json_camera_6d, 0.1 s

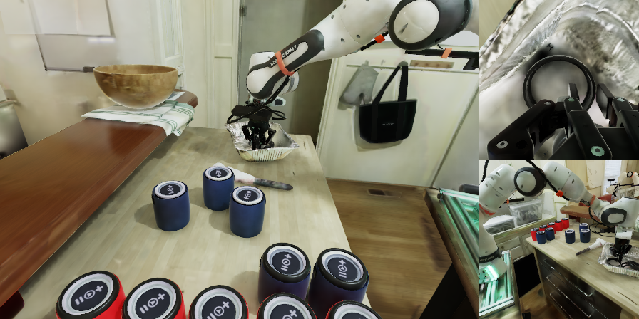R 68 -39 996, -3 91 41, -87 -22 44, 23. Camera 440, 4 -89 -45
{"arm": {"position": [0.068, -0.039, 0.996], "rotation": [-0.495, 0.347, -0.796, -0.868, -0.225, 0.442], "gripper": 0.023}}

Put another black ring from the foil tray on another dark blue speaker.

{"arm": {"position": [0.063, -0.049, 0.997], "rotation": [-0.498, 0.340, -0.798, -0.866, -0.229, 0.444], "gripper": 0.022}}
